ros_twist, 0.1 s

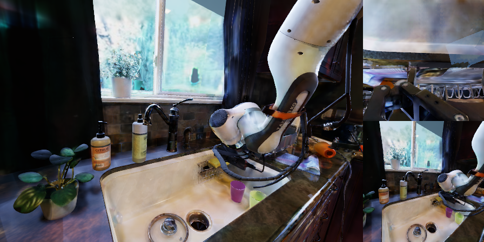R 499 -46 44, 11 -80 -59, 99 14 0, 88. Camera 122 604 324, 81 -54 -20, -54 -84 7

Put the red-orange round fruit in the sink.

twist: {linear: {x: -0.018, y: -0.092, z: 0.206}, angular: {x: 0.41, y: 0.07, z: 0.13}}
gripper: {position: 0.088}
